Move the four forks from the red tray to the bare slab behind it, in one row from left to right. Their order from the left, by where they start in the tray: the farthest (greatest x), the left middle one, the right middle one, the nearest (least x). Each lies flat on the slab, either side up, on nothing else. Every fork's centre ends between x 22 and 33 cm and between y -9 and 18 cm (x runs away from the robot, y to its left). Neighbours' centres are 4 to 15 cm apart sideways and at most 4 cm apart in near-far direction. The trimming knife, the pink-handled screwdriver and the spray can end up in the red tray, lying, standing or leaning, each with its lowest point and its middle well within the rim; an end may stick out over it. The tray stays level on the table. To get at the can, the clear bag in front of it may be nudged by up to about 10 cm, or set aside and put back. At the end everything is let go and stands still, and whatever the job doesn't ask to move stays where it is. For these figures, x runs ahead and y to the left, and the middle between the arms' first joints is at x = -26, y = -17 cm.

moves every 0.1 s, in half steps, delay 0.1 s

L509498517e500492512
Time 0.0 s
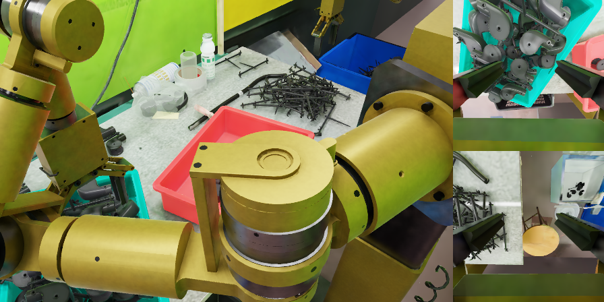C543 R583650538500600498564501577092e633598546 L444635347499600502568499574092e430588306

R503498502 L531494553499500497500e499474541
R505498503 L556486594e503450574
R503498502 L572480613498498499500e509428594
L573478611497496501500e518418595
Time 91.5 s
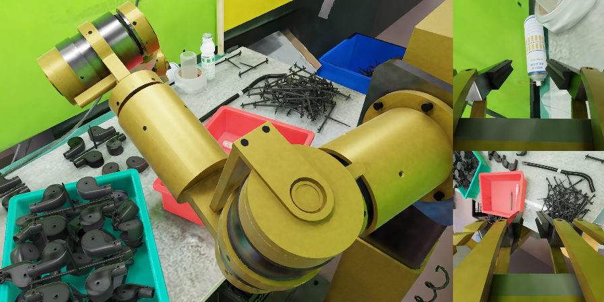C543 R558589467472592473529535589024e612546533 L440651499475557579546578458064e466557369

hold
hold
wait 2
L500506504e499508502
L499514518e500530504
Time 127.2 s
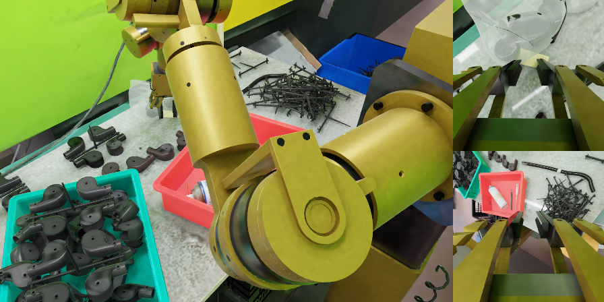C543 R558589467472592473529535589024e612546533 L456667470486591540597505524030e492546378

L502504497
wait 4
L501490498
L501478498
L501474494
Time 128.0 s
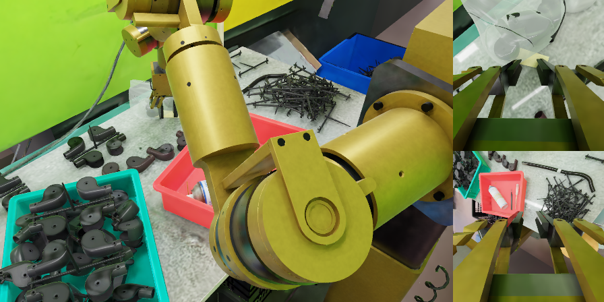C543 R558589467472592473529535589024e612546533 L457666469487591539597504523030e492545377

L501472491
L502472489
L501470491
L502470489
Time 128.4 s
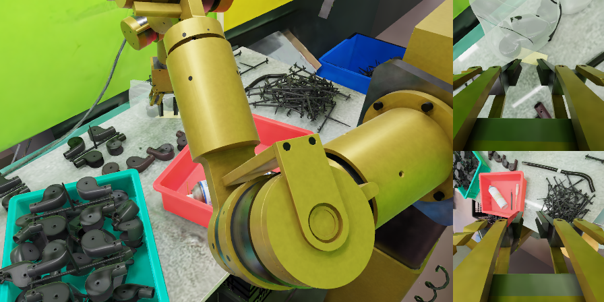C543 R558589467472592473529535589024e612546533 L457661467486591538597505523030e493540376

L500480496
L500492500
hold
hold
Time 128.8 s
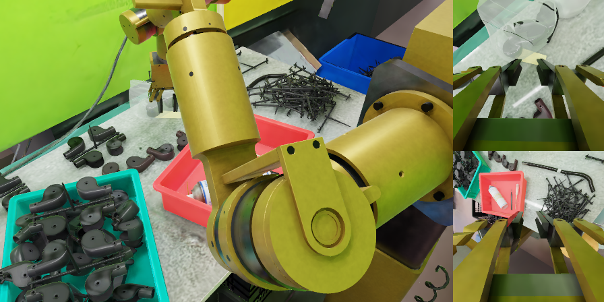C543 R558589467472592473529535589024e612546533 L457659466486591539597505523030e493536374

hold
L491492488499498502500e502490497
L468472453492498505500e499468483
L441444407485498505500e494438464
L428418364481494505500e489410440
L434400326477492503500e492392416
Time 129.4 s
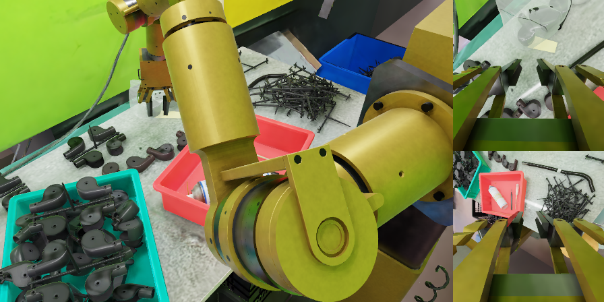C543 R558589467472592473529535589024e612546533 L450652452483594530597510523030e493529369

L457392302478492498500e500384395
L487394287479494492500e505384378
L524404284480496486500e511394364
L555418298484498484500e518412360
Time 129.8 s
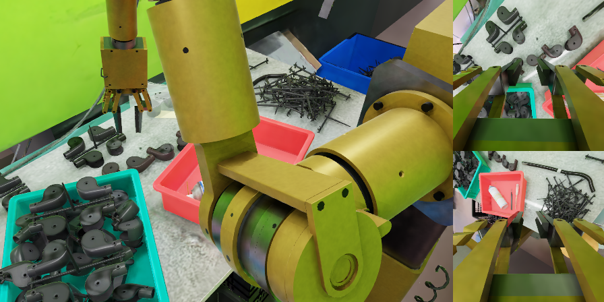C543 R558589467472592473529535589024e612546533 L446631402487599509596510525030e493505345

L572434329489502484500e521432368
L576448357491504483500e520450381
L565464395494506487500e517468410
L543480440498504492500e510484443
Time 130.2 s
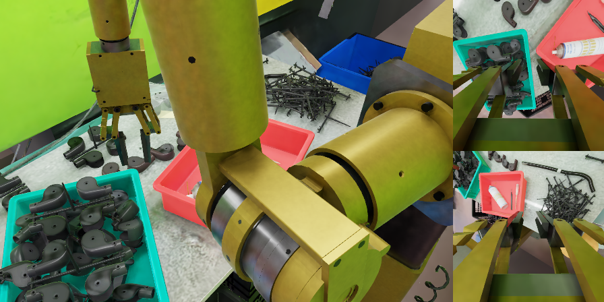C543 R558589467472592473529535589024e612546533 L459621372498600501598502522030e496494324

L517490480e504494477
L501496498
hold
hold
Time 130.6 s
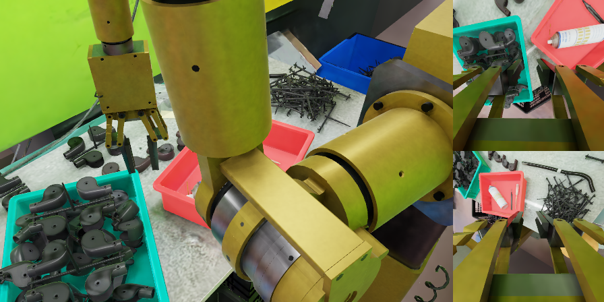C543 R558589467472592473529535589024e612546533 L462620367500600501598500521030e498492318

hold
hold
hold
hold
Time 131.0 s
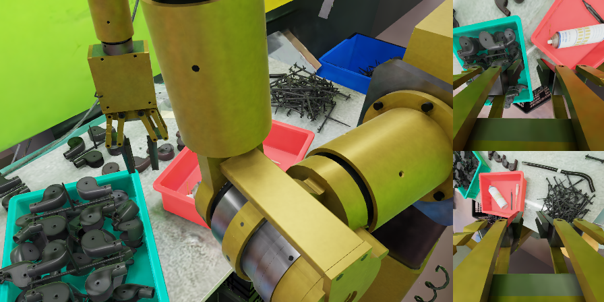C543 R558589467472592473529535589024e612546533 L462620367500600501598500521030e498492318

hold
hold
hold
hold
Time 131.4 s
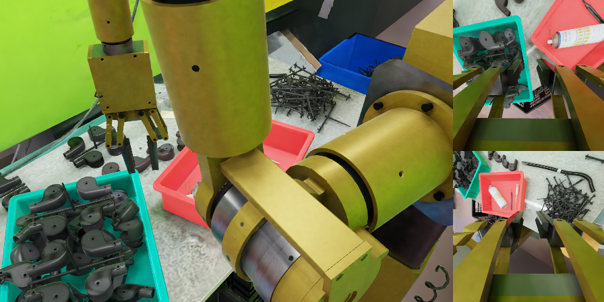C543 R558589467472592473529535589024e612546533 L462620367500600501598500521030e498492318

hold
hold
hold
hold
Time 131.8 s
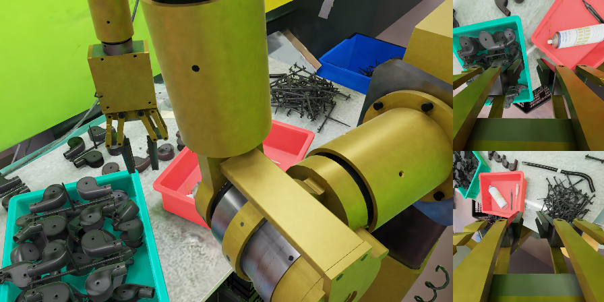C543 R558589467472592473529535589024e612546533 L462620367500600501598500521030e498492318

done
